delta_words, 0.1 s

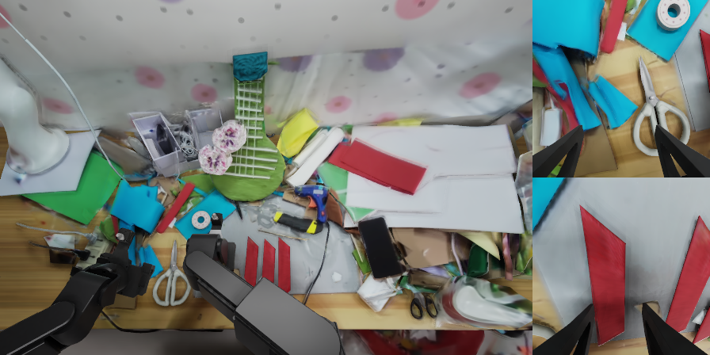R -116 807 134, 6 100 -2, 100 -6 -2, 47. L -306 736 113, 9 91 40, 97 0 -23, 69. Camera 836, 1 90 43, 100 -1 0

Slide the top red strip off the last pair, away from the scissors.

R left 6 up 3 away 5 tipaway 1 open 2 L right 0 open 1
